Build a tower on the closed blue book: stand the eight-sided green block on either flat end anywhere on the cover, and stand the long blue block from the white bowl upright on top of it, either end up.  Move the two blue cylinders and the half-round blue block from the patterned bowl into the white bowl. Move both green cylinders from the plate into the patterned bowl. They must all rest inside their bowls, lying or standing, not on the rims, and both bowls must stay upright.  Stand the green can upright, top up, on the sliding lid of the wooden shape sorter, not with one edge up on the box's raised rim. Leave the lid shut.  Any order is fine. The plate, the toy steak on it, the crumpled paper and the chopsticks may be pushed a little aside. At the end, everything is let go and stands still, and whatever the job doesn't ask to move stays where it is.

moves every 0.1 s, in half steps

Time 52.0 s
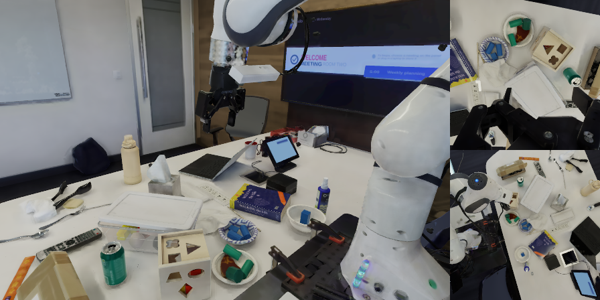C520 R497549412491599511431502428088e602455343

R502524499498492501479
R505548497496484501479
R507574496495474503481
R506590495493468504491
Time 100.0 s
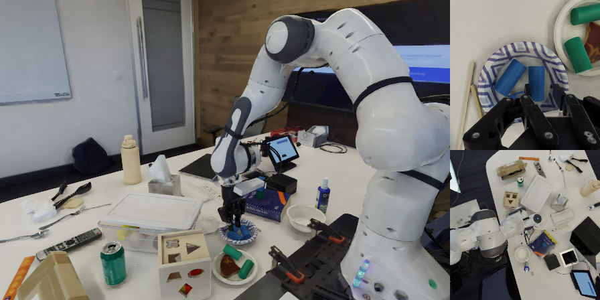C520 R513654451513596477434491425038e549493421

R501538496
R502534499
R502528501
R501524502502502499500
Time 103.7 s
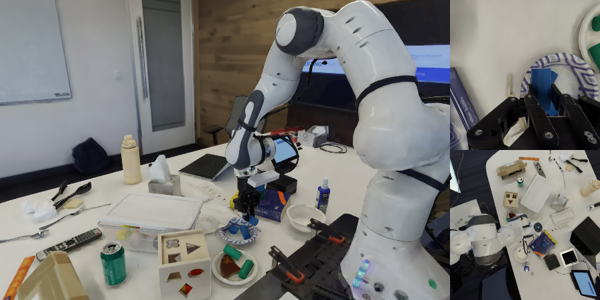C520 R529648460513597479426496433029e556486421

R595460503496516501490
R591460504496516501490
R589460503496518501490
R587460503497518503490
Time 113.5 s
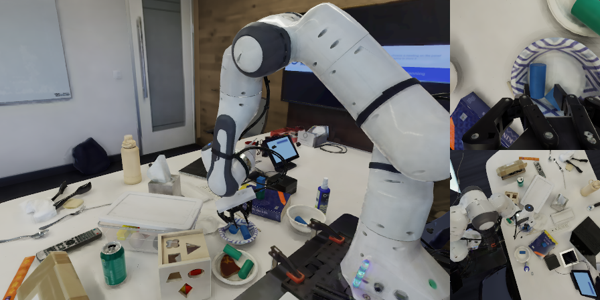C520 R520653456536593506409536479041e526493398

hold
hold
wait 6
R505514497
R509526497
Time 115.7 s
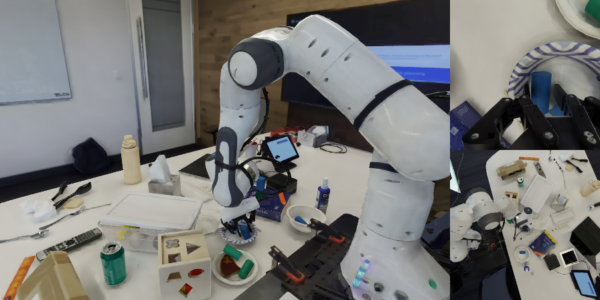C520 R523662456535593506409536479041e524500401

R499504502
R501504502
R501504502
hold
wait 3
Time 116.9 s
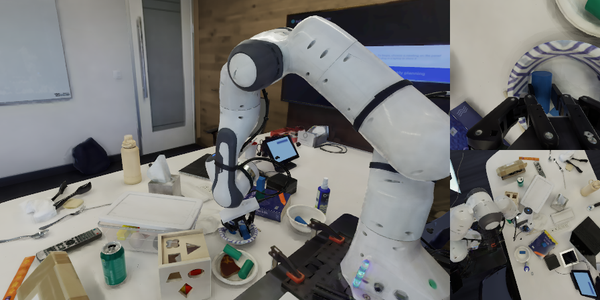C520 R523663456535593506409536479029e524501402

R500498500500502500472
R500498500500500500472
R500498500500500500472
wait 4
R503470497
R506440495
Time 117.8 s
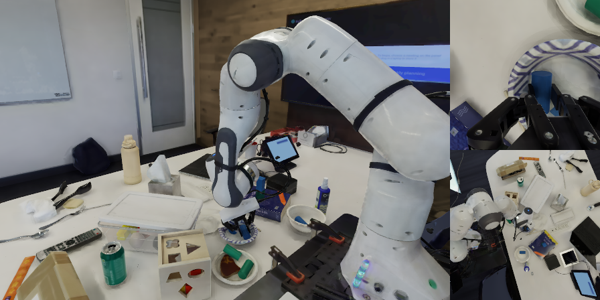C520 R523662457535593506409536480029e525500401

R526402497
R548372493
R573380492496498501490
R590398491493496502490
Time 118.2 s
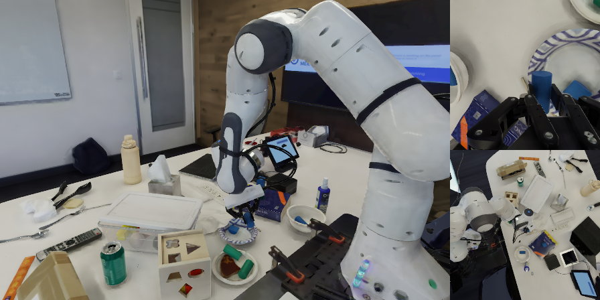C520 R528649460534594508408535483029e529491399

R575432485491496502490
R576454489493494504490
R578468498494494507490
R588474507496492507490
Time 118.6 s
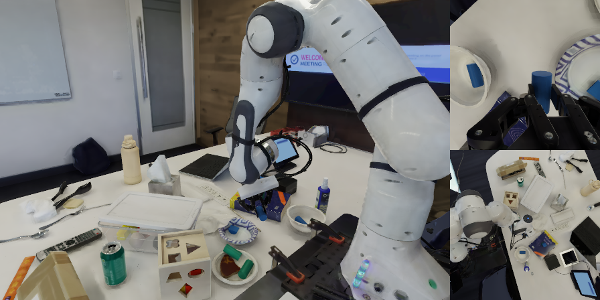C520 R540643461533594505407533483029e536484401

R594474513496492507490
R594474515495492509490
R592472515495492509490
R590472514495492511490
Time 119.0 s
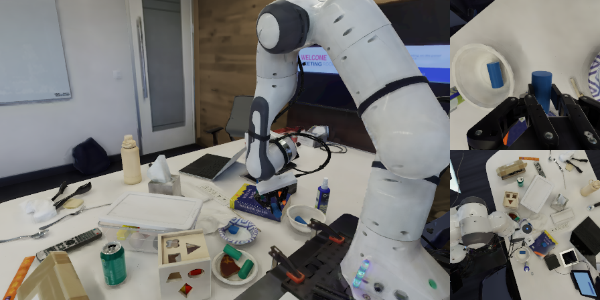C520 R555642465530595504406531483029e543481406

R588470513497492512490
R584470512497492512490
R583472510497492512490
R579472509497492512490
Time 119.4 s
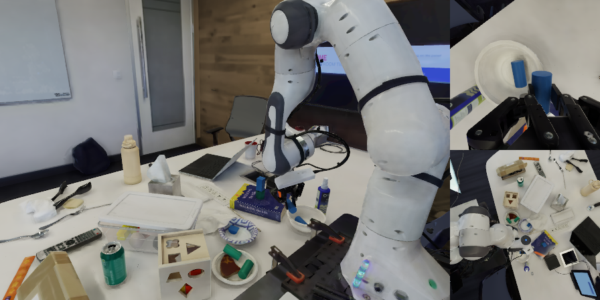C520 R570640469527596503405527483029e552479412

R578474511497492512490
R576480512497492510490
R575486514497492510490
R567508512497490510490
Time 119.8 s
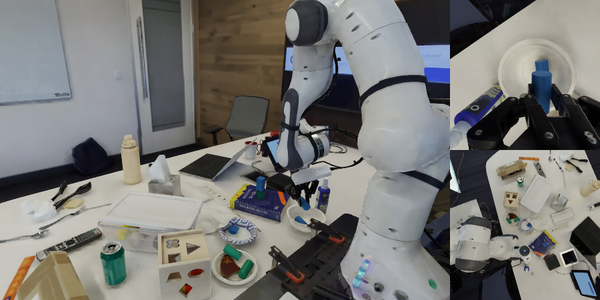C520 R582638472524597502404524483029e561478415

R561528512497490510490
R543548511498490508490
R526560510498492506490
R512566510499490504490
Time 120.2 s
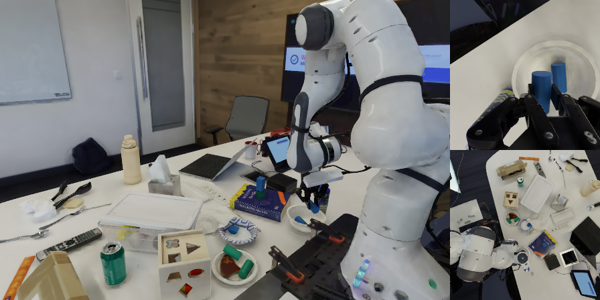C520 R591643473520598501404520483029e570481422

R500552508499490502490
R495546509499490502490
R493540508499492502490
R493536508501492502490
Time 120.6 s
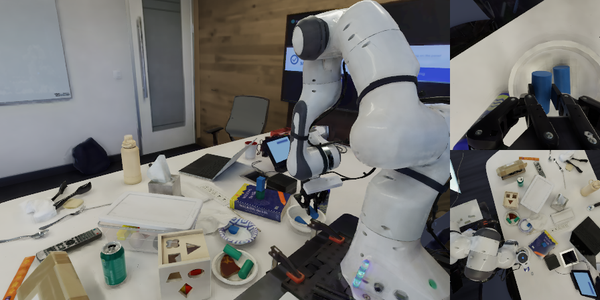C520 R592649473520598501404520482029e569486426

R496532507501494502490
R496530505501494502490
R494528505
R494526505
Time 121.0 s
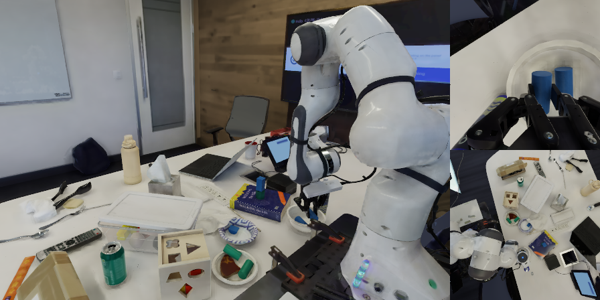C520 R592653474520598501404520481029e569489428

R493526504
R493520504
R493514502
R493510502
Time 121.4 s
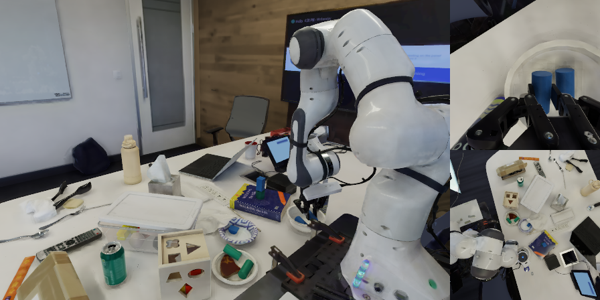C520 R592655474520598501404520480029e569491429

R493508502
R493506502
R493506502
R495506503
R498504501
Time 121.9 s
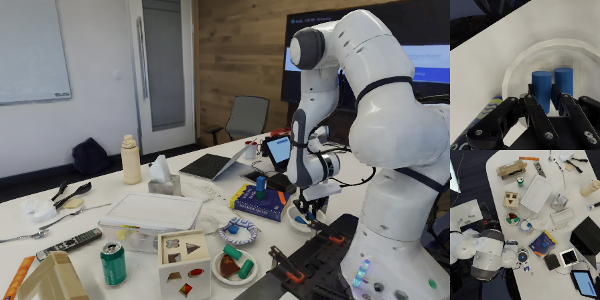C520 R591656474519598502404519480029e569492429

hold
hold
hold
hold
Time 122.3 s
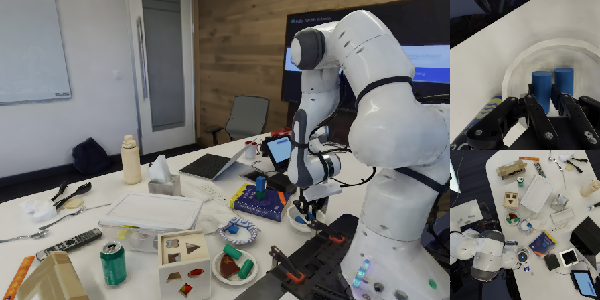C520 R591656474519598502404519479029e570492430

hold
R498498499500500500514
R500498500500500500513
R500498500500502500513
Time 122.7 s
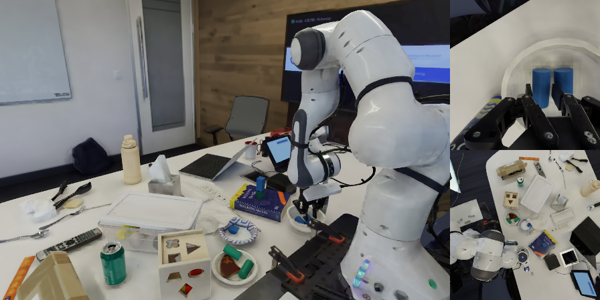C520 R591656474519598502404519479038e570492430

R500498500500502500506
hold
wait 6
R501472498
R499444498
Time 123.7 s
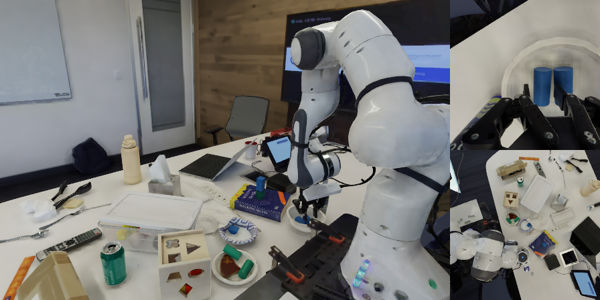C520 R591655475519598503404519479041e570491429

R481410494500494500500
R465382483499488502500
R441396472499480502507
R425418463499474504507
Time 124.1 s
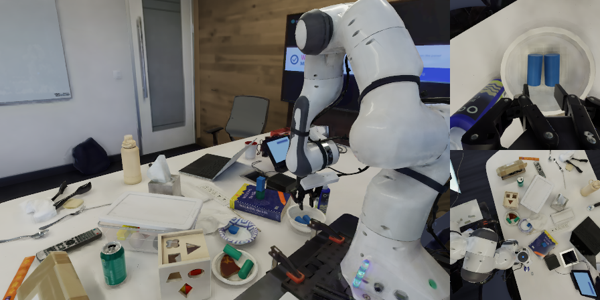C520 R585644477516598506405517475046e570482423

R417454457500470506506
R417480455500466506500
R418496461502462507500
R418504467503460509500
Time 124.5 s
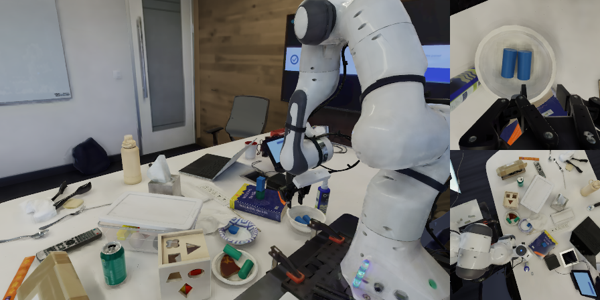C520 R571640472511599509409514461048e567478418

R419506472503458509500
R418508476503458511500
R419510478503456511500
R419512478503456511500
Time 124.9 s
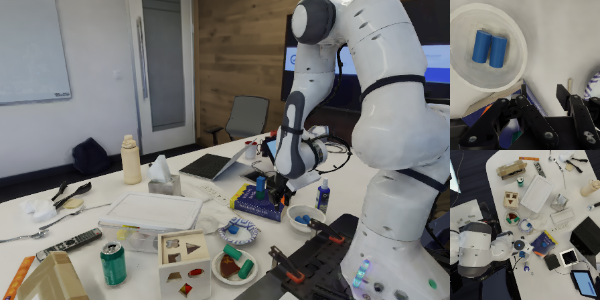C520 R557641469503599512418510444048e566478418

R421516479503454511500
R421518479502454513500
R420520483502456513500
R419520486502456513500
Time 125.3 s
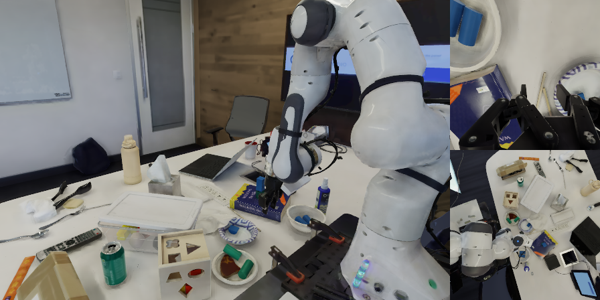C520 R544642465494599513430505428048e566480420

R417520490502458513500
R415522490500458513500
R415522490501460511500
R417524490501462511500
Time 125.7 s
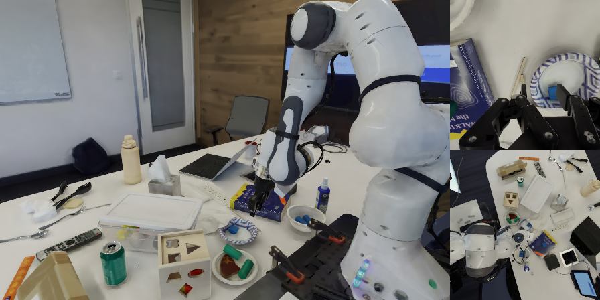C520 R532643463487598511443501418048e566482422

R443522496502472509500
R447522495500476506500
R451520496500478506500
R451518496500480506500
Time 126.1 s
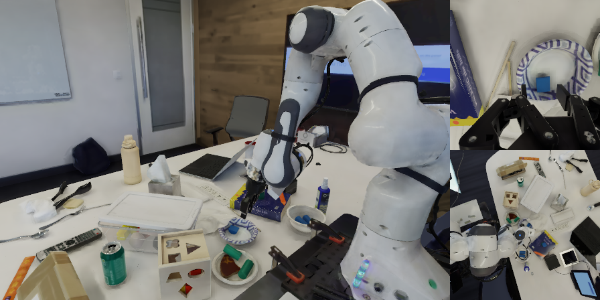C520 R523645461482598509453499412048e566485424

R463518497501484504500
R473524498499486502500
R482530499500488500500
R486532498500490500500
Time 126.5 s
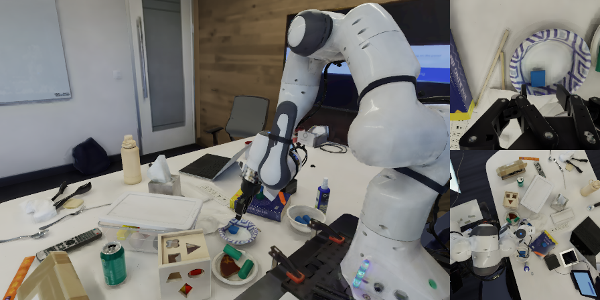C520 R518647461479597508457498410048e565488426

R488532499500490500500
R486530498500490500500
R484530499500490500500
R484528499502490501500
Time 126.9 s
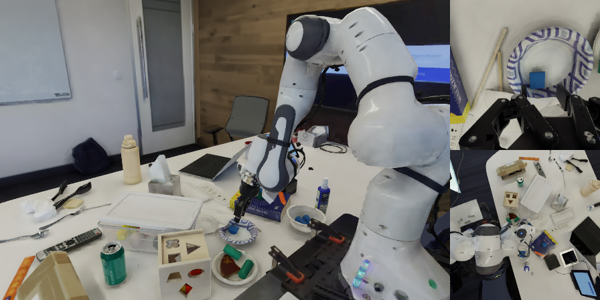C520 R516649461479597507458497409048e565490427

R486526498502492501500
R490520499502492501500
R492516500502494499500
R496512501502494499500
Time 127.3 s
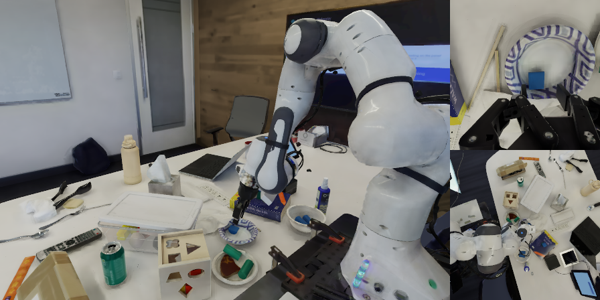C520 R515651461478597507459497409048e564492428

R496512499502494499500
R498512499502494499500
R500512500502494499500
R500510500
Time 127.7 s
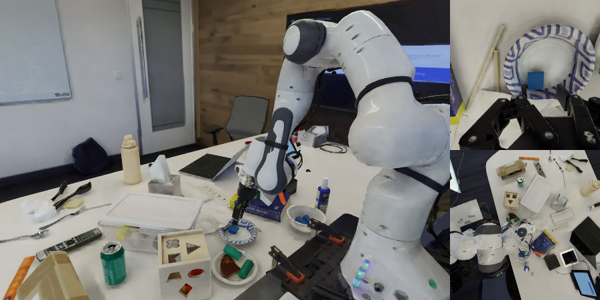C520 R515652460479597507461498408048e563492428

R499508502
R499504502
hold
hold
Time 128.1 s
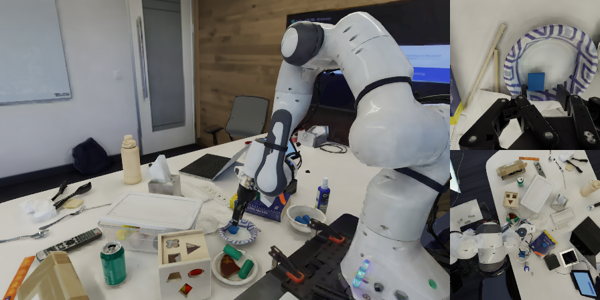C520 R515653460479597507462498407048e562493428

hold
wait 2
R500514500499500502492
R498528501499500502492
R496538501498498501493
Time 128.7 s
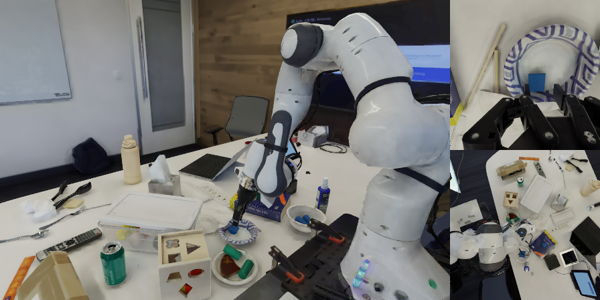C520 R515654461478597507462498407040e562495429

R495540503
R493536504
R493530504499498502500
R493526504
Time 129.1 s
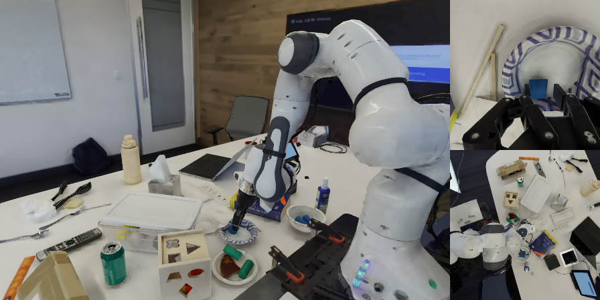C520 R514659461478597506463497407040e561499431

R495524503
R495524503499498502500
R495520503
R495514503
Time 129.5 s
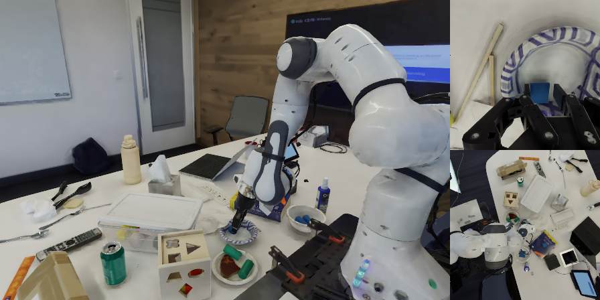C520 R514662461478597506464497407040e561502432

R497508503
R498504501
hold
hold
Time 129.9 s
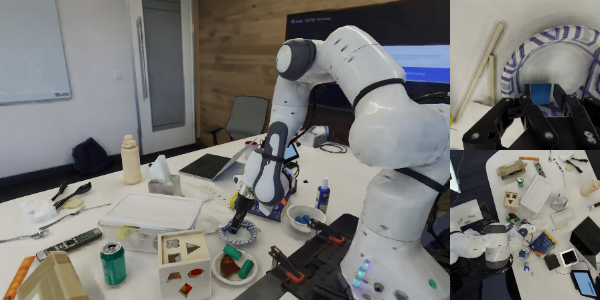C520 R514662461477597506464497407040e560503432

hold
hold
R500500500499500502461
R500500500499500502461
R500500500499500502464
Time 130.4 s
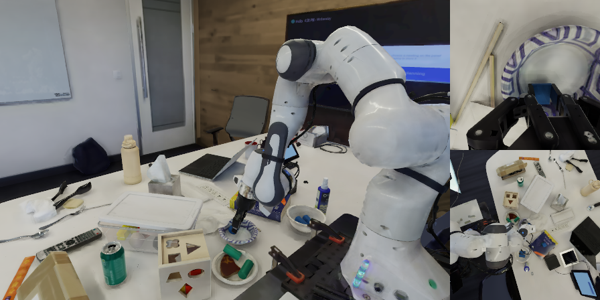C520 R514663461477597506464497407029e560503432

R499500498500498500472
R499500498500498500472
R499500498500500500472
hold
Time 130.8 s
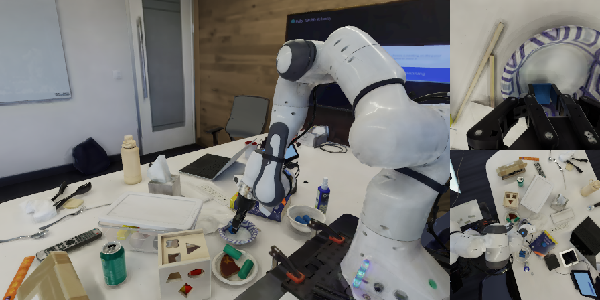C520 R514663461477597506464497407029e561503433

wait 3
R506474500
R515448500
R541420502499494498490
R568398503497490495490
R596406506497482491490
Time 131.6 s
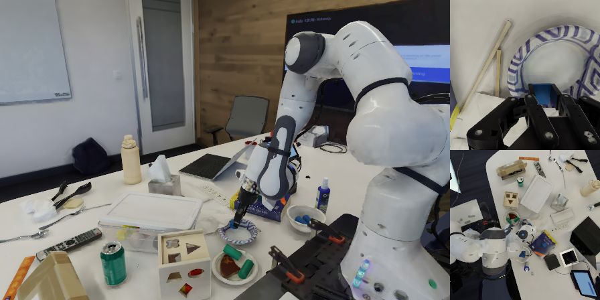C520 R516656463475597505467496406029e569498433

R611422506498476487490
R615444500498472485490
R607460496498470485490
R600468494496466484490
